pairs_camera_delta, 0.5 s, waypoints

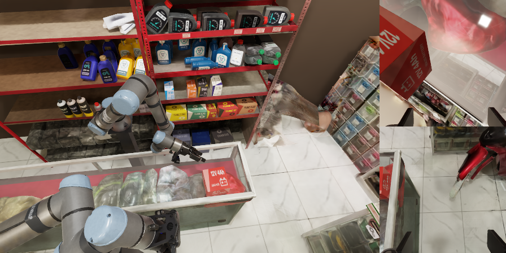R -40 362 642, 46 51 72, 9 78 -62, 88. L 84 190 1215, 87 43 26, -15 -28 95, 88. Camera 1141, 0 -61 -79

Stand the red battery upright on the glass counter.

L: position x=+63 y=+37 z=+4 rotation rx=+5.1 ry=-0.5 rz=+0.9
